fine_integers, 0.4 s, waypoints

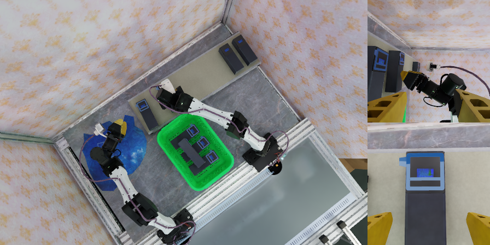R 519 -115 119, 49 -8 -87, -16 -99 0, 80. L 545 147 223, 39 -92 -5, 3 -3 100, 51. Camera 241 35 1424, 10 -9 -99, -66 -75 0
51912,-11460,11940,29880,-2434,7868,7982,54539,14665,22349,15881,3405,2976,5119

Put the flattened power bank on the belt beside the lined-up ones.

52336,-11062,9348,29885,-2403,7579,7866,54538,14665,22354,15880,3396,2983,5204
